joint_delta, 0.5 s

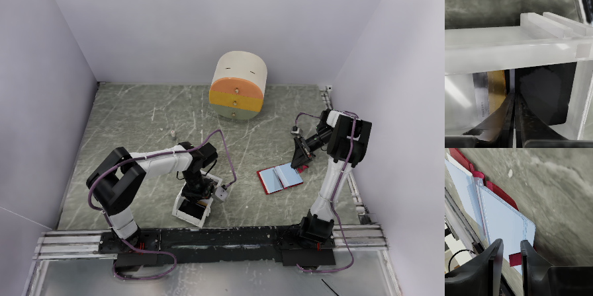R joints -18 137 94 -86 -39 -50, 291 -312 20, -25 76 -61, 18 -58 -80, 18. L joints -48 99 60 -56 26 65, 135 86 34, -38 -24 -89, -88 39 27, 0. Camera -175 35 938, 51 -5 -86, -3 -100 4

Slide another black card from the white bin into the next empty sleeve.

R500500500500500500501 L487473481478535476500
